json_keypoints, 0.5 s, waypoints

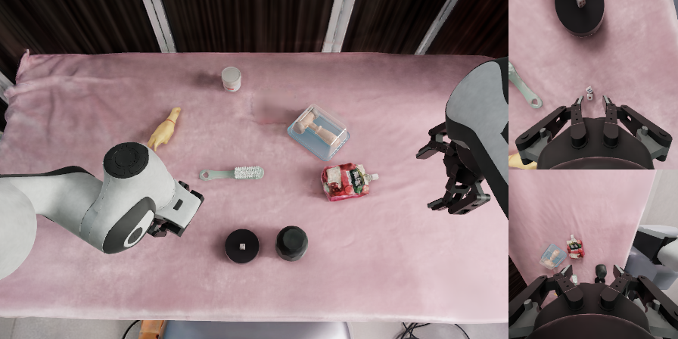R 444 -334 269, 0 26 -97, -100 -1 0, 85. L 458 158 25, -2 -2 -100, -86 51 0, 40. Camera 224 -40 862, 39 1 -92, -3 -100 -2
{"right": {"points": [443.9, -364.9, 385.2, 496.2, -333.2, 269.4, 391.4, -334.6, 269.2]}, "left": {"points": [459.7, 160.7, 145.1, 431.9, 173.7, 25.2, 483.6, 143.1, 25.0]}}

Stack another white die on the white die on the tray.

{"right": {"points": [443.8, -364.8, 385.1, 496.2, -332.9, 269.4, 391.2, -334.4, 269.1]}, "left": {"points": [463.7, 156.4, 143.9, 454.7, 161.6, 24.0, 472.1, 151.7, 23.9]}}
